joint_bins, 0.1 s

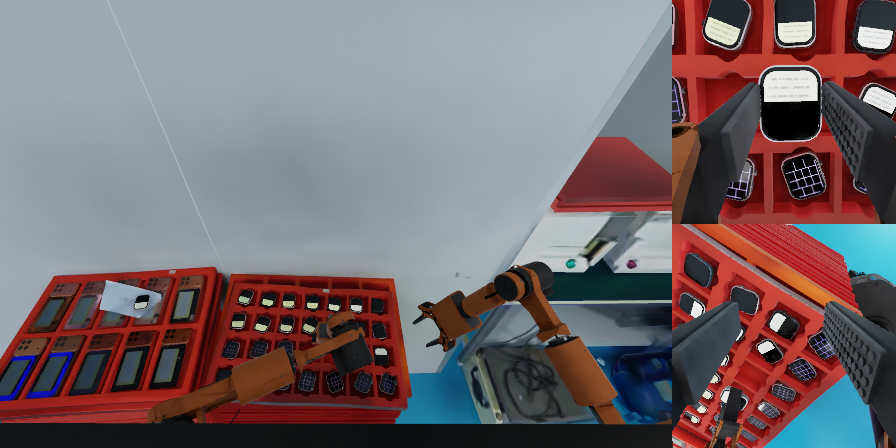R joints 122 -70 -114 -84 40 91 84, 431 -228 121, 18 25 -95, -85 -44 -28, 54. L joints -101 -112 153 -63 17 84 -66, 435 16 57, 29 7 -95, 0 -100 -7, 40. Torso joints 390. Base. Camera 55 1 926, 69 0 -72, 0 -100 0

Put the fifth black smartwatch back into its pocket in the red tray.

128 128 128 128 128 128 128 194 128 127 129 129 128 128 128 102 128 128 128 128
